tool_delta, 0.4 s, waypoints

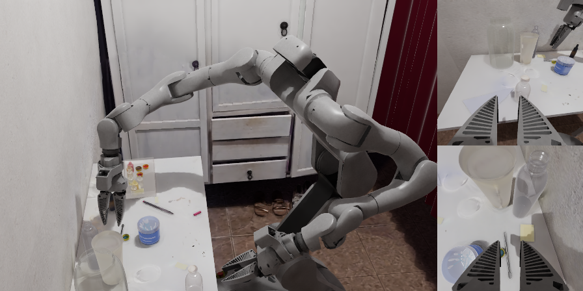R -368 1192 1280, -4 95 -32, -99 0 12, 41. L 26 1160 1013, -83 55 1, 1 0 100, 41. Base. Camera 1299, 0 56 83, 100 0 0

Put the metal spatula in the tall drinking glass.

R498503528499485503501 L500500500500500500501
